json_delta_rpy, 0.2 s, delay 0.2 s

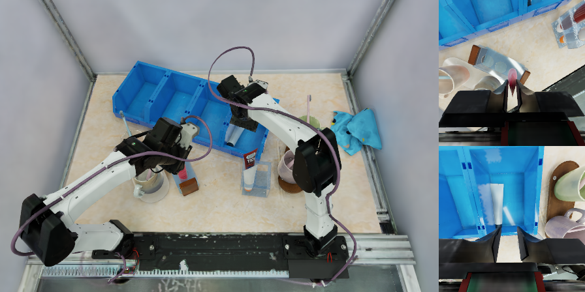R 386 -99 141, 47 -22 -85, -41 -91 1, 40. L 236 123 143, 43 -33 -84, -60 -80 1, 18. Camera -159 -26 964, 49 2 -87, 0 -100 -3

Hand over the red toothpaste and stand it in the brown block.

{"right": {"grip": 0.46}, "left": {"position": {"x": -0.5, "y": 0.9, "z": -6.9}, "grip": 0.00}}
